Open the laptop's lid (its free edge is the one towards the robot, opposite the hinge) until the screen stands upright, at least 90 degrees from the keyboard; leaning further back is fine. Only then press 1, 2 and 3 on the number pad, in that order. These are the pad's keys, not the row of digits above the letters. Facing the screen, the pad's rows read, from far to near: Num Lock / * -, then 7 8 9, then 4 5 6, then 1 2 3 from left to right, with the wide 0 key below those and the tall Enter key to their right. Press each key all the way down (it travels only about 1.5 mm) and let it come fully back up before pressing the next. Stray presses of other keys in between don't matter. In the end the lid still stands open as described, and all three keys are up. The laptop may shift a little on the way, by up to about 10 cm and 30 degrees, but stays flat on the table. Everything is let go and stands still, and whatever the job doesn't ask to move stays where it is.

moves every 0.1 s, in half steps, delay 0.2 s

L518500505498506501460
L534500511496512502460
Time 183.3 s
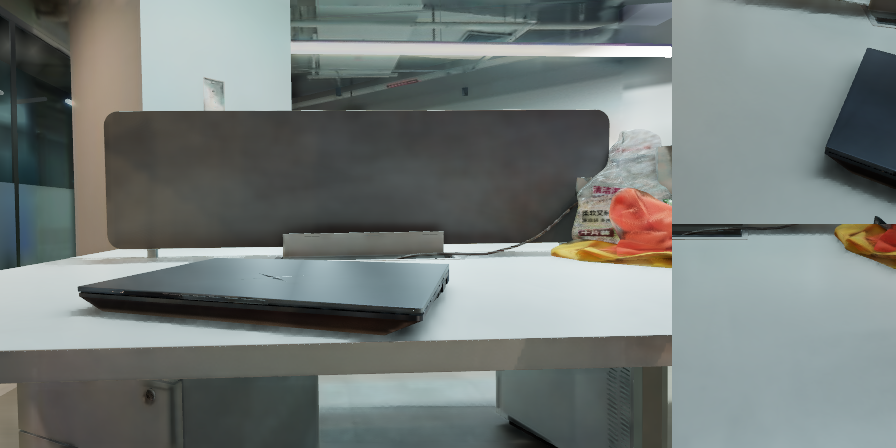C502 R576494321506521598600503494088 L419496324495522597599490507088

L556494516499516503460
L568486519502518504460
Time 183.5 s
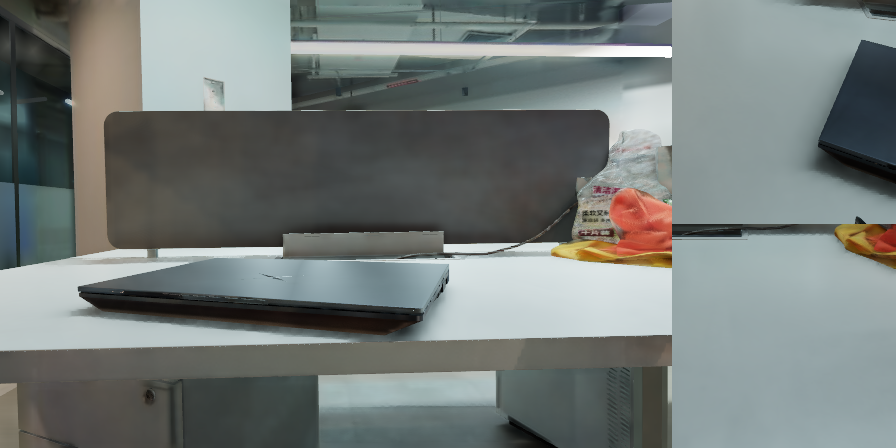C502 R576494321506521598600503494088 L423498325500525597599490503054

L577482514504520503460
L579480509504520503473
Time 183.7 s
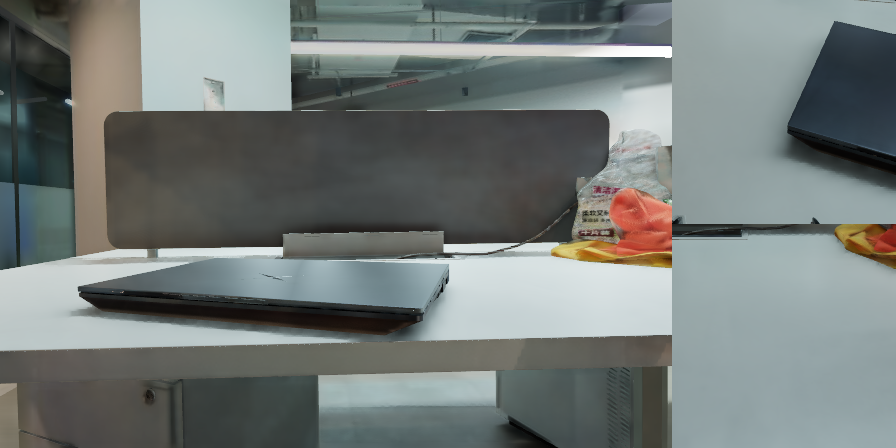C502 R576494321506521598600503494088 L430499326507528596600492495026

L585482502504520505492
L587484497504518505500
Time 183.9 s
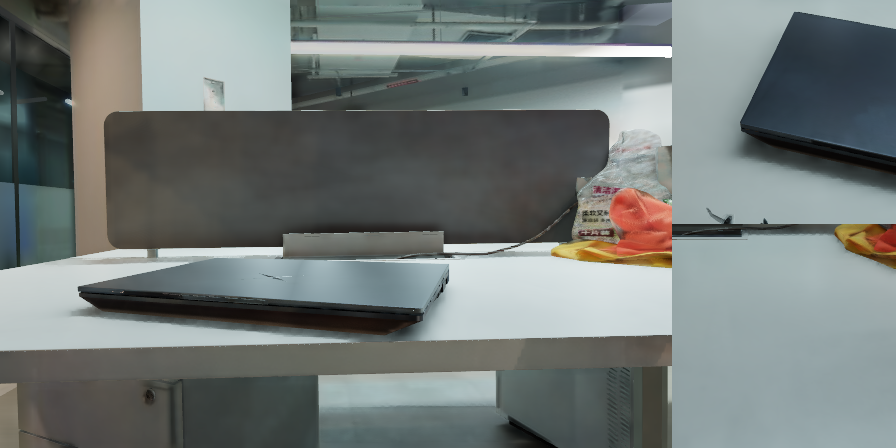C502 R576494321506521598600503494088 L438499327514529595599494487000

L588486490506518504500
L589488482507518501500
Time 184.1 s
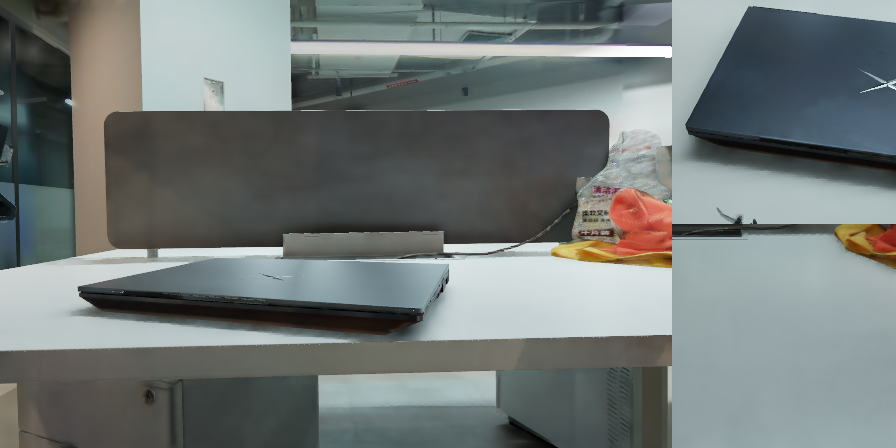C502 R576494321506521598600503494088 L447499326521530593598498479000

L575488480507516501500
L558486482508510498500
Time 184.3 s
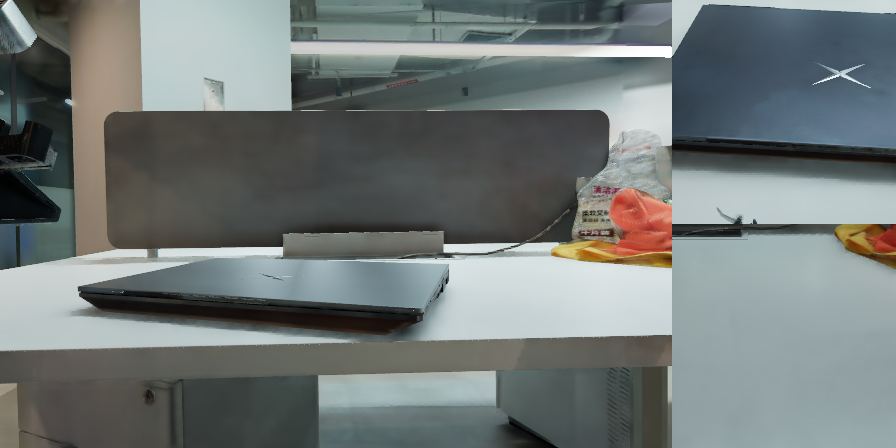C502 R576494321506521598600503494088 L456499324528530591596500471000

L529486491505504497500
L509486500
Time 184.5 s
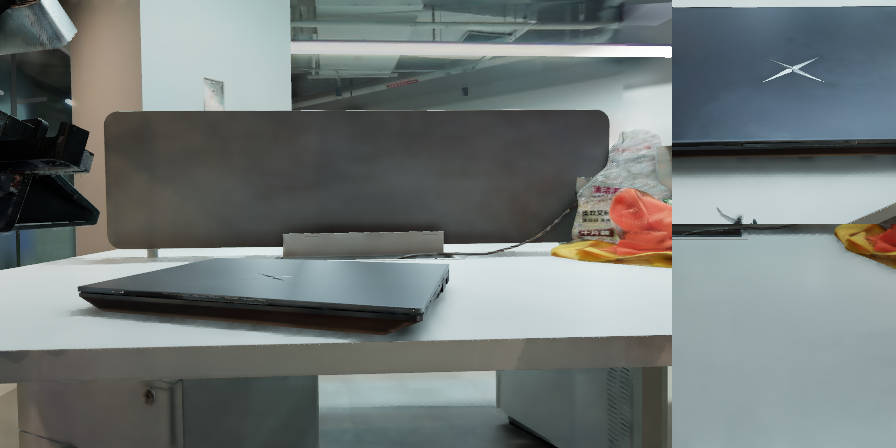C502 R576494321506521598600503494088 L462499321532530590594502466000

L500488504
L499492503
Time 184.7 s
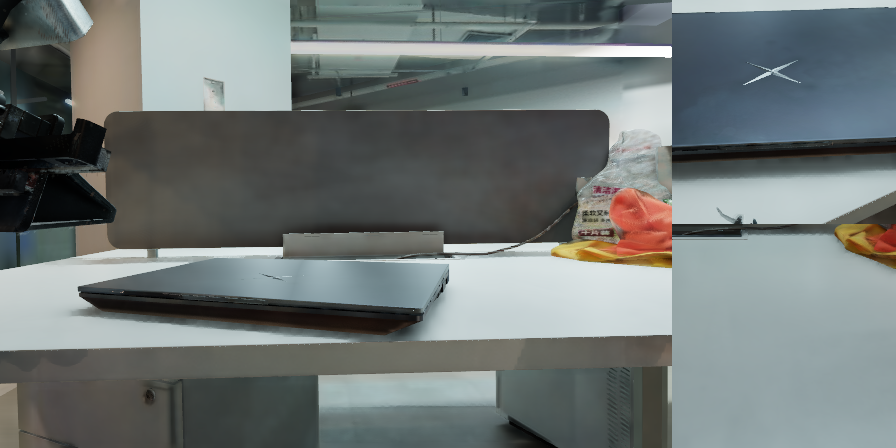C502 R576494321506521598600503494088 L464499321533529590594502465000

L499494503
L497494504
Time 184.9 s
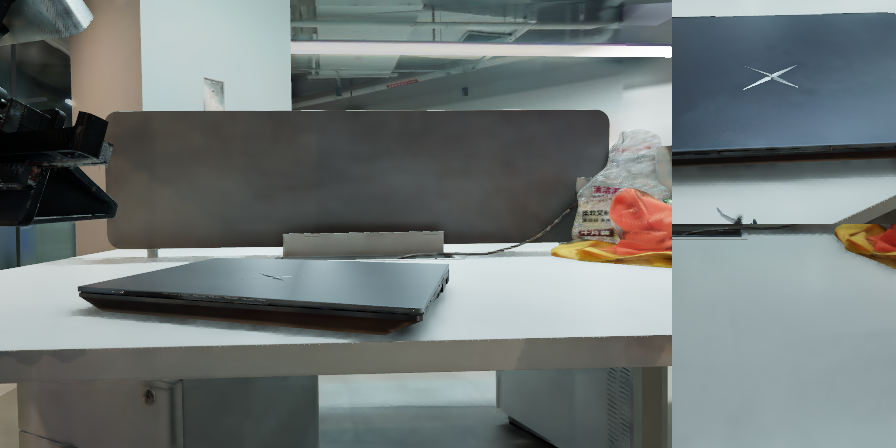C502 R576494321506521598600503494088 L464498321533528590594502465000

L499496503
hold
